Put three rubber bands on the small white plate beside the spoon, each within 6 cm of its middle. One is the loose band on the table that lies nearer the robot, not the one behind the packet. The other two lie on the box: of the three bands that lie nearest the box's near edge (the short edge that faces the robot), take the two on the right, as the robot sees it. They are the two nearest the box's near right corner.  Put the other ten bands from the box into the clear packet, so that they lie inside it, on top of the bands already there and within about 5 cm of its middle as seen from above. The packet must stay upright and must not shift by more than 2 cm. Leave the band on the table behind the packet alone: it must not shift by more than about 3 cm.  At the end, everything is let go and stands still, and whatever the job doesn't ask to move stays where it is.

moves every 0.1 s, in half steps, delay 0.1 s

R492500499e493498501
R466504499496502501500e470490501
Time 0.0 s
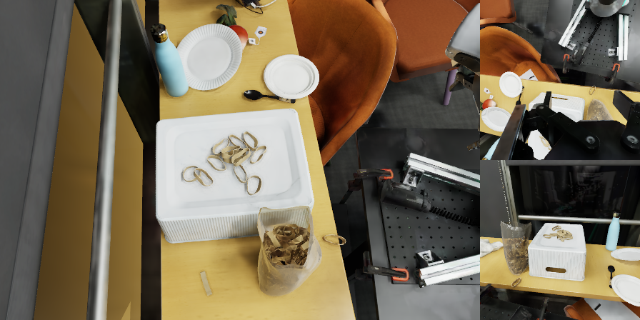C563 R584625333513596525518523404089e693568323

R426510500492502503500e436480502
R376518501487504505500e392470505
R331528505479508506500e348466510
R295544514477514506500e307470514
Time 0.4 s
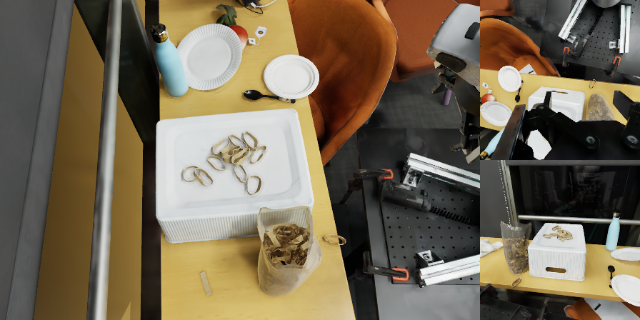C563 R576627333510597523518521404089e686566324

R268564524474518505500e278482519
R252586537474520505500e260500525
R249606549477522506500e255522532
R316578537482516504500e319526525
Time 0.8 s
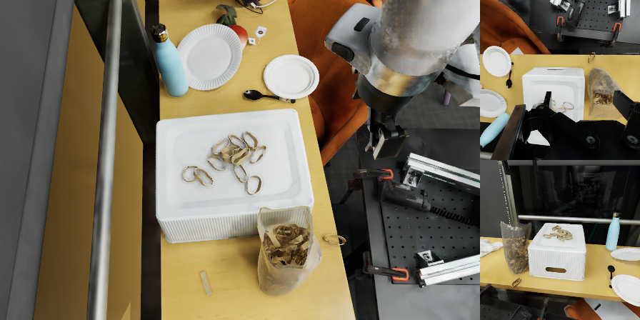C563 R546637337506599512511511401089e662563326

R325586543487518505500e327542526
R331590546486518508500e341554528
R330598555486520511500e345566532
R343604559487520510500e355572532
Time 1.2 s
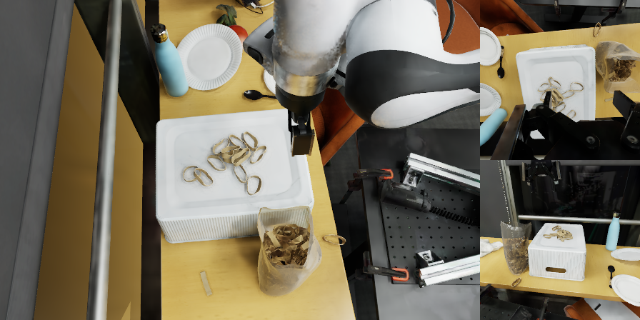C563 R521653345504600505503505400089e637568330

R370596554491518507500e375570529
R403568538494512505500e410556522
R435532518497508505500e446536512
R458502505497506505500
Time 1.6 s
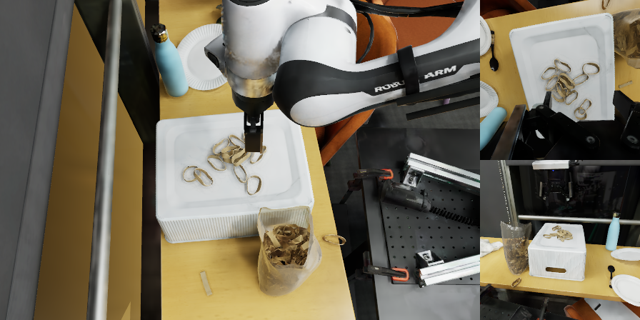C563 R505668353502600501496501400089e621576334

R475486497497504505500
R482482496497504505500
R488486497
R489490496
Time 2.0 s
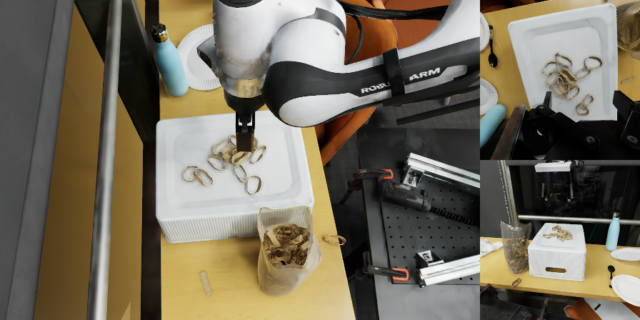C563 R502669353501600501495501400089e618578334

R493492498
R494496499
hold
hold
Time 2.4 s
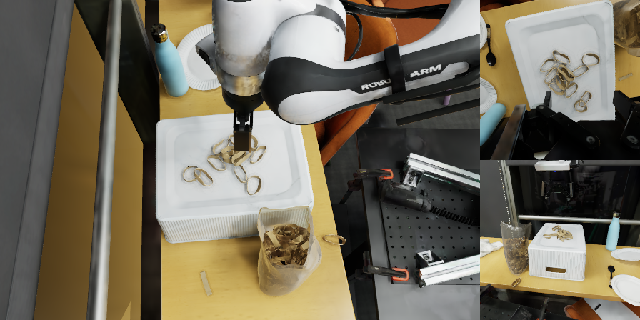C563 R501667353499600500494500400089e618578334

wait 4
R502508503500504500500e498502501
R508524507500516500500e499500506
R517546515500530500500e502500509
R528570519500544500500e505498513
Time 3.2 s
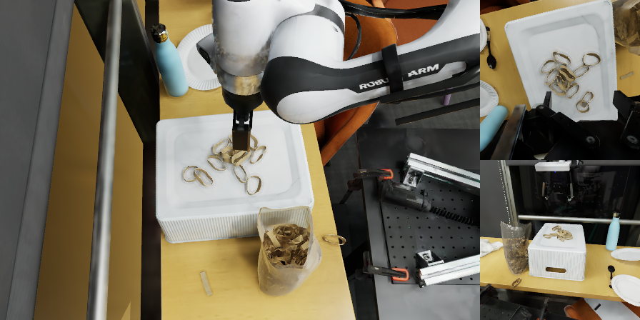C563 R501669354500600500489500401089e618578335

R539590520500554500500e512494516
R549596517502560499500e516492518
R555590515503558500500e520488515
R553574512503550500500e521486511
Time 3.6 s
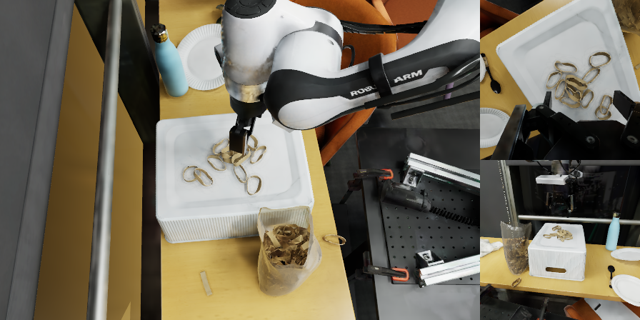C563 R505681357500600498461498408089e617579337

R545550505506534501500e522486506
R534526501506518501500e521486501
R524508499507508502500
R520498497507502502500
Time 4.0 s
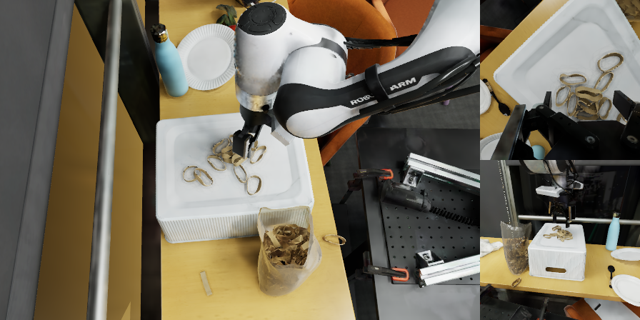C563 R508690358500600497445498417089e617579339

R519494498506498501500
R520494500507498499500
R521494501507498499500
R520494500
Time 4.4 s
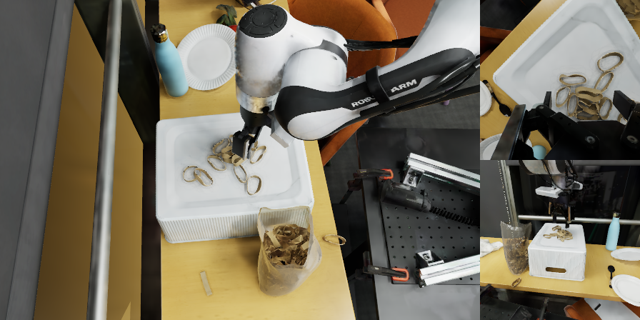C563 R509690358500600498444499417089e618579339

R516494498
R512496499
R506498501
hold
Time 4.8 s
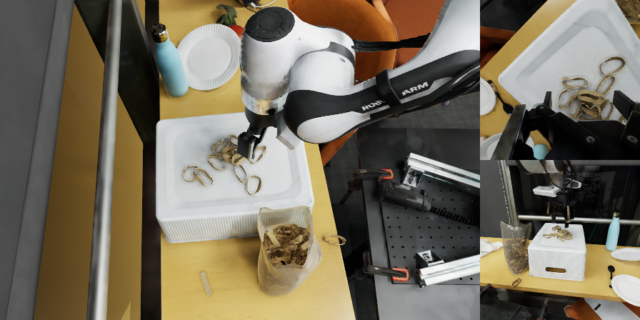C563 R511689358500600500444500417089e620577338

R497502502
R496504501
R496504501
R494504499
R494504499
R494504499
R494504499
R496504501
R494524499500500500478
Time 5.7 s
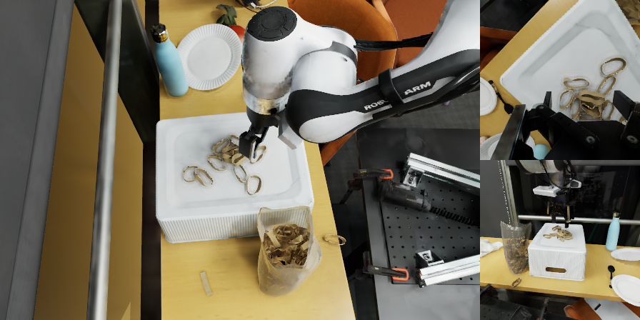C563 R512689358500600500444500417089e620577338

R493542501500500500478
R496560501500500500481
R496570501500500500491
R498570501
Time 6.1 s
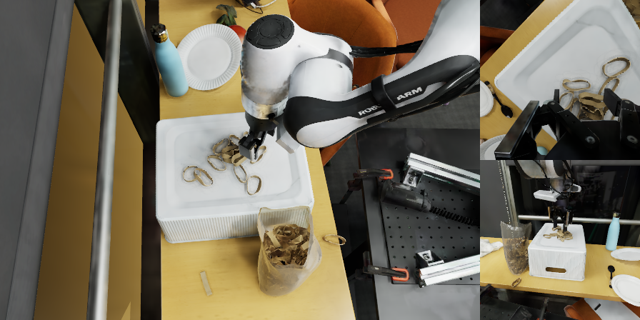C563 R511694358500600500444500417068e618579339

R500564503
R500552503
R500542503
R501528504
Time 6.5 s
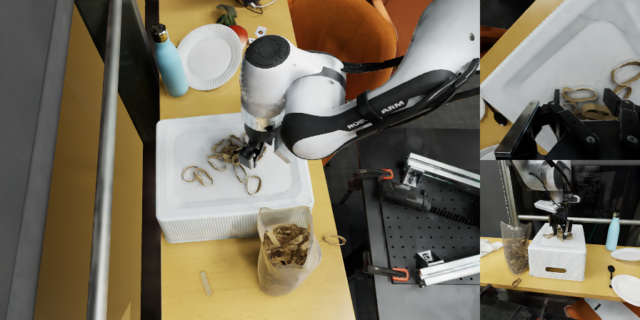C563 R510704358500600500444500417067e614582340

R501520504
R501510504
R501504504
R504498505
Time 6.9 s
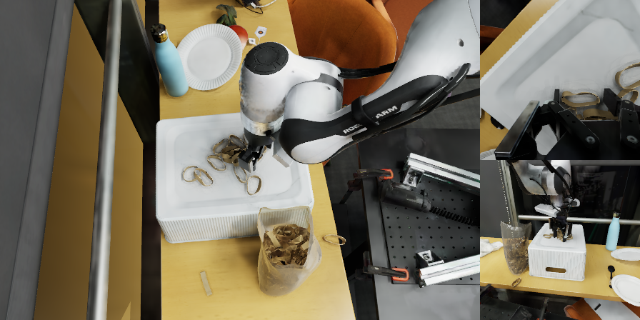C563 R510707358500600500444500417067e613583341

R505496503
R507496505500500500460
R507496505500500500460
R507496505500500500460
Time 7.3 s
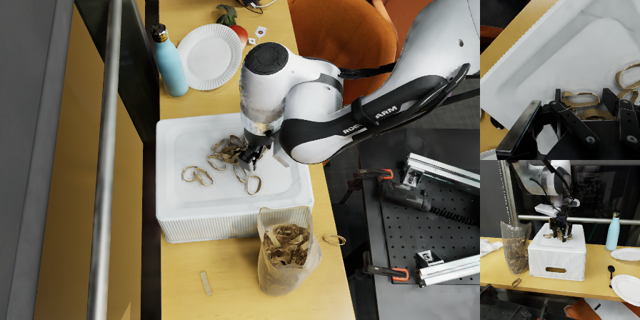C563 R510707358500600500444500417060e613583341

R505496503500500500460
R507496502500500500460
R507496502500500500460
R507496502500500500460
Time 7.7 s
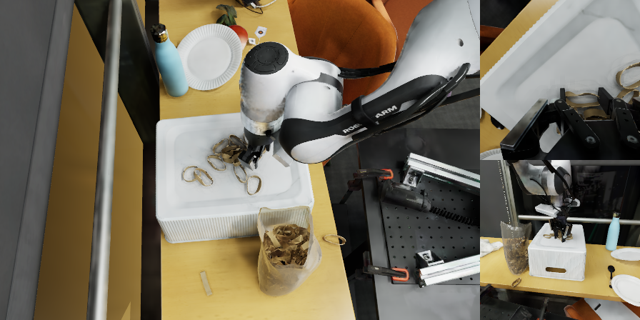C563 R510707358500600500444500417052e613583341

R506496501
R506496501
R506496501
R503496500
R502474499
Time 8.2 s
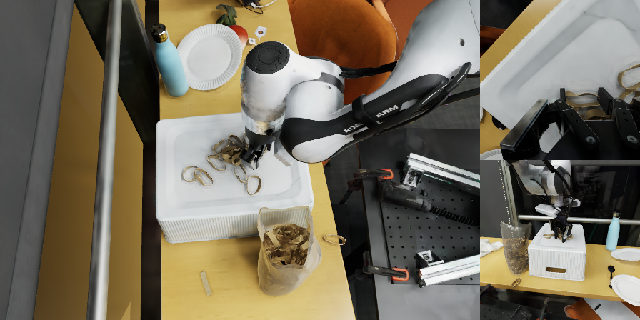C563 R511707358500600500444500417052e613583341

R499454498
R502420506
R510392513
R519380534
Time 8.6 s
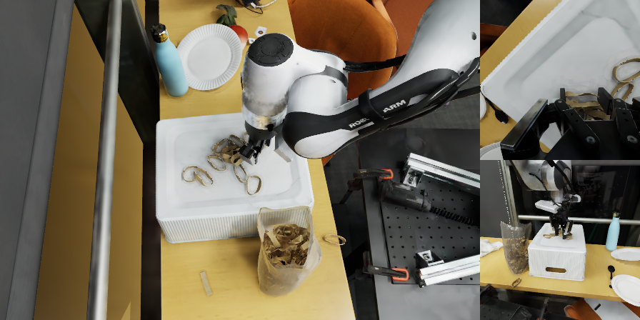C563 R510701359498600501444499417052e616581340

R524378550
R516416540
R509454521496498495490
R500488500495498494490
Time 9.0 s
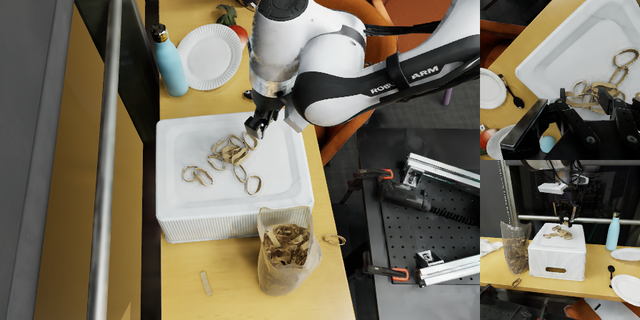C563 R513684366498600502444501417052e623575339

R494504489493498495490
R493506488493498495490
R493506488493498495490
R490506490495498497490
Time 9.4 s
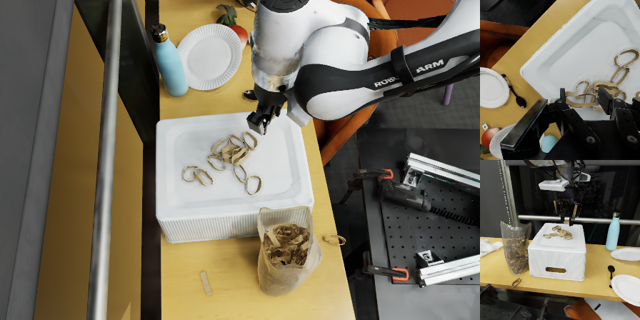C563 R515683367498600502444501417052e624575339

R488504494
R488502497
R492502499
R496500501
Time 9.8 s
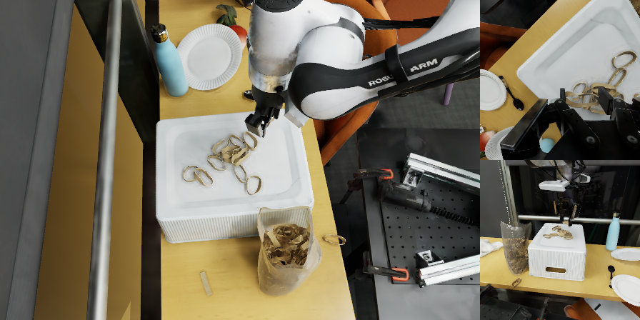C563 R514684366500600500444500417052e623576340

hold
hold
hold
hold
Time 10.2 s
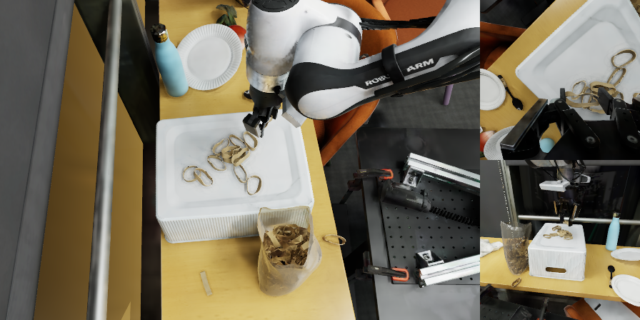C563 R513684366500600500444500417052e622576340

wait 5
R501510537500506500490e493508513
R502540638500524500490e470532549
R517586774498546501490e446568603
R511584748498542501490e448568596
R539624822498552501490e441602635
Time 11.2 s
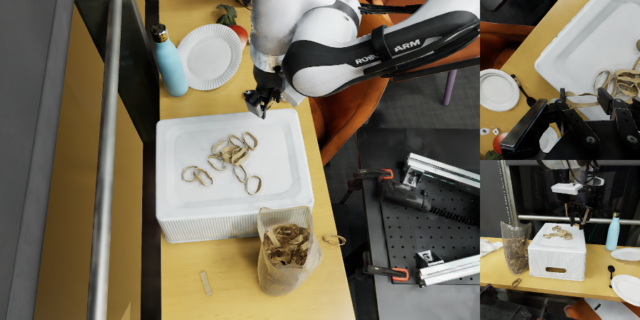C563 R516688385501600500435500424052e621579346

R517598720500536503490e454584600
R553620769501544504490e464606622
R532586686501532504490e475582588
R565596716504536505490e486592600
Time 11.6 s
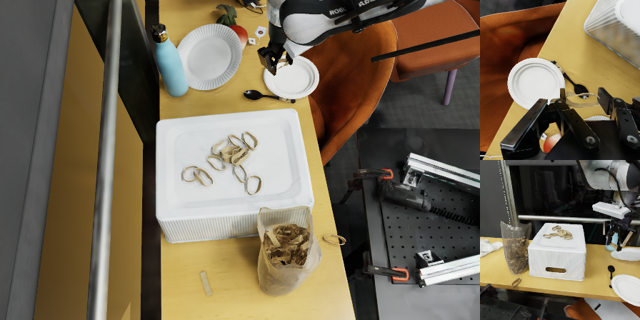C563 R527703425502600498419500441052e616590362

R562584683505530503490e494582586
R538560630505522503490e496562559
R510536574504512505490
R482516529504504505490
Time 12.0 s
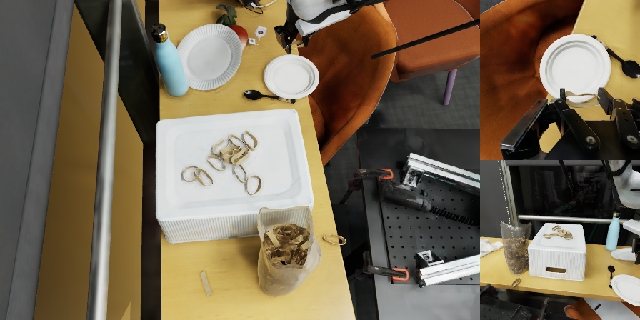C563 R539714450502600498411501454052e616599374

R473504508504500505490
R477502506
R485504507
R489506509
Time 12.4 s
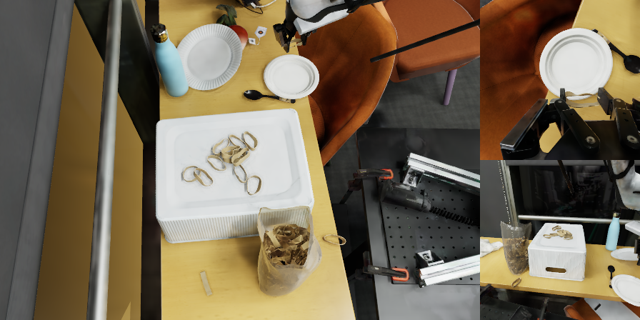C563 R537714451501600499411500454052e615601375

R493508508
R497508505
R500504503
hold
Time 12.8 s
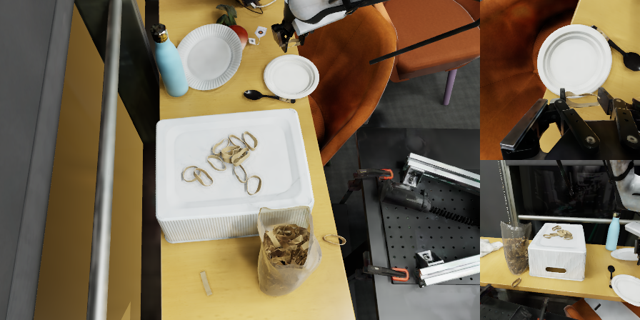C563 R536715452500600500411500454052e615602375

hold
R501496502
hold
hold
R504500499
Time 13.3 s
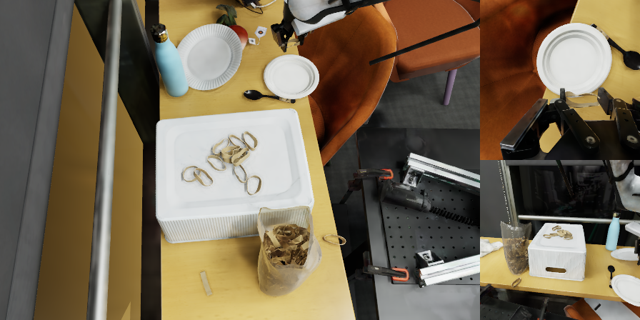C563 R536716452500600500411500454052e614603376

R504500499
R504500499
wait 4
R502520496
R500540497
R500558497
R497570500
R496576501
R494574502
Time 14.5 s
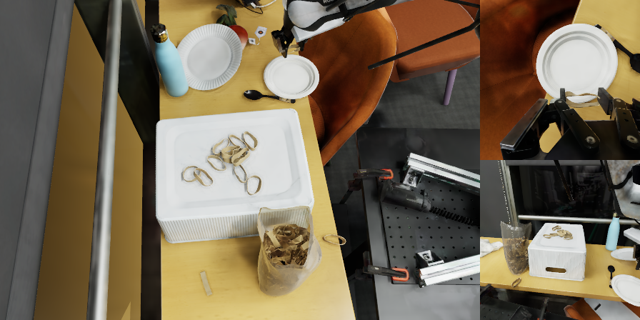C563 R537723452501600499411500454052e613605377

R492572503
R491570505
R489566506
R488564507
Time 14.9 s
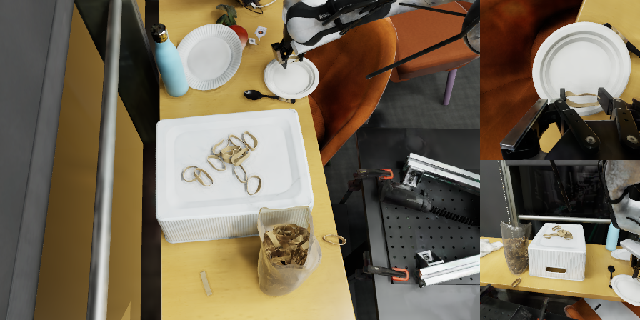C563 R538733451501600499411500454052e612610379

R486552508
R485542510
R485526510
R485512510
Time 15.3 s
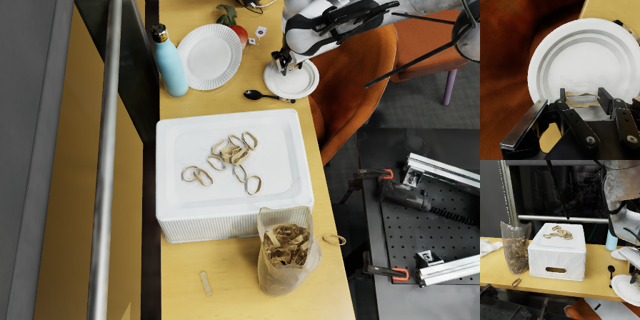C563 R538741451501600499411500454052e610615380

R486504508502500503514
R487502505502500503508
R487502505501500502508
R488502504
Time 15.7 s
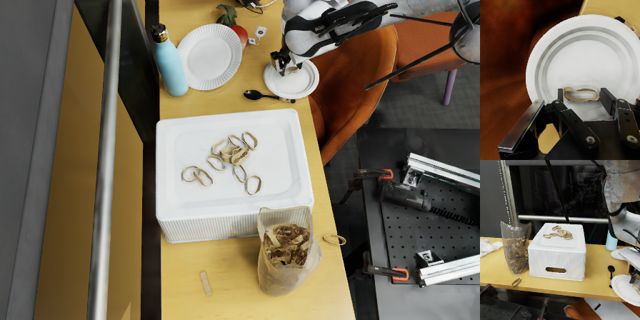C563 R537742452501600499411500454059e610616380

R490504503
R493504501
R497504500
hold
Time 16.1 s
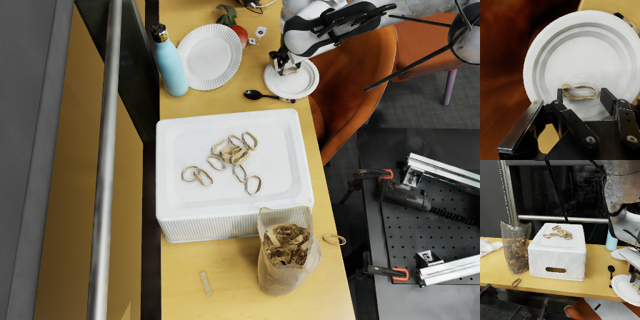C563 R536742452500600500411500454060e610617380

hold
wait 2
R500476497
R500452497
R495418481500494500500
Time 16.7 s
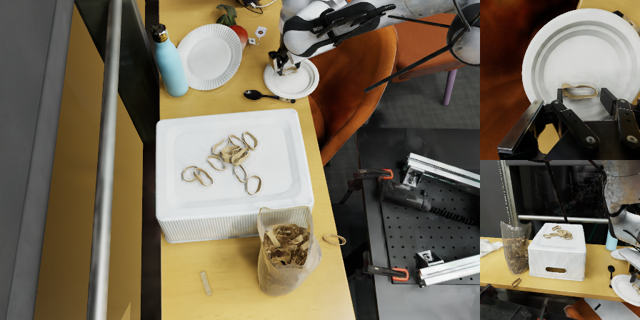C563 R535742453500600500411500454060e610617380

R494386464499488498500
R488372433498480497500
R490370406498472494500
R492378389498468494500
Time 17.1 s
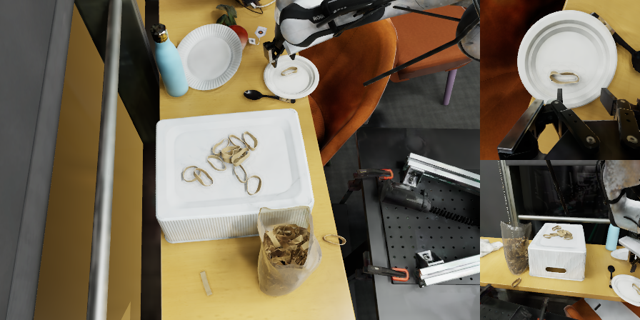C563 R529729450497600501413498451060e610611377

R497386383499464493500
R504392385501464492500
R508394390501464492500
R509394391501464492500
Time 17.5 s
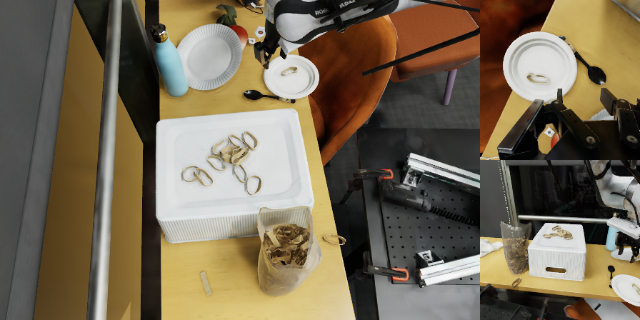C563 R521713435496600500421497439060e612600370

R509394394501462492500
R509396399501464492500
R508398403504464492500
R518430432504474492500
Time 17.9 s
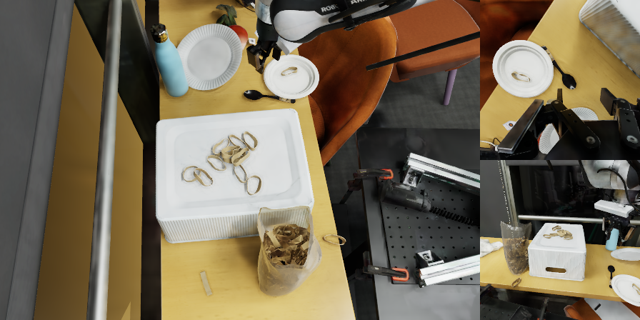C563 R516698420497600498431496428060e614592363

R530460461504482492500
R539486485504488492500
R542498498504490492500
R541500501502492493500
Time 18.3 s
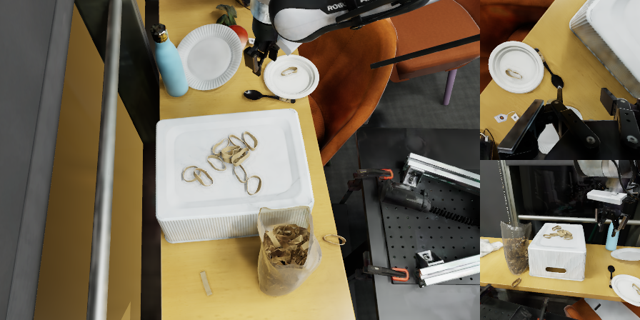C563 R514691413497600499436497423060e616588359

R537496502503492495500
R531494501503494495500
R522490498
R512492496
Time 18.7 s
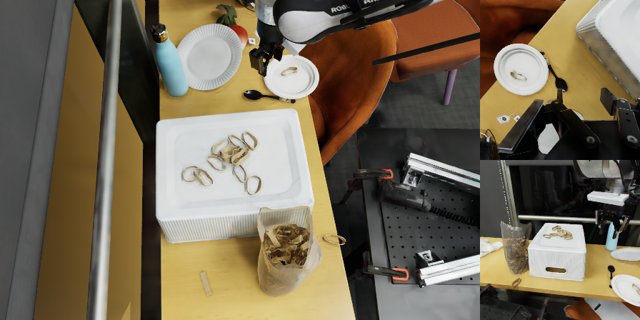C563 R518692414499600500438499421060e617587359

R505496496
hold
hold
R496504501
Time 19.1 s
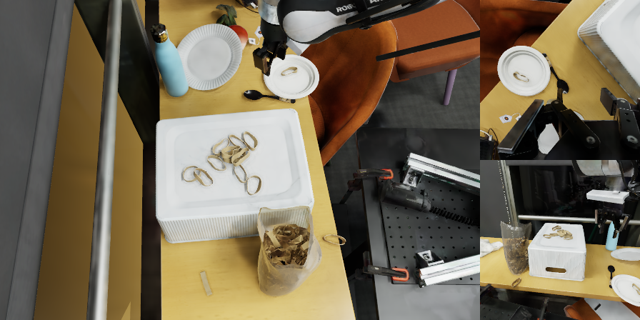C563 R519690413500600500439500421060e618585358

R496504501
R496502501
R496502501
R496502501
R496502501
R496502501
R496502501
R491502495498496501500e496504501
R483502475498484501500e494502492
R472500448500464500500e491498482
R461498414500444500500e487496470
R454498386500428500500e487492457
